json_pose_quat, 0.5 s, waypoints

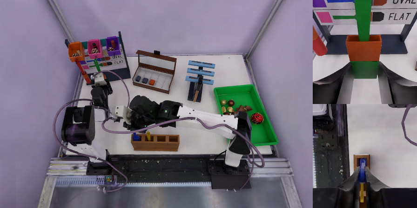R 128 156 234, 3 73 -68, 100 -2 2, 7. L 447 349 138, 98 18 -10, 18 -98 1, 39. Camera -157 29 973, 48 2 -88, 0 -100 -3
{"right": {"position": [0.128, 0.156, 0.234], "rotation": [0.273, -0.654, -0.643, -0.290], "gripper": 0.007}, "left": {"position": [0.447, 0.349, 0.138], "rotation": [0.058, -0.740, -0.069, -0.667], "gripper": 0.039}}

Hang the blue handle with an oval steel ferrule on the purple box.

{"right": {"position": [0.124, 0.151, 0.269], "rotation": [0.269, -0.660, -0.645, -0.278], "gripper": 0.000}, "left": {"position": [0.447, 0.350, 0.138], "rotation": [0.059, -0.740, -0.068, -0.667], "gripper": 0.000}}
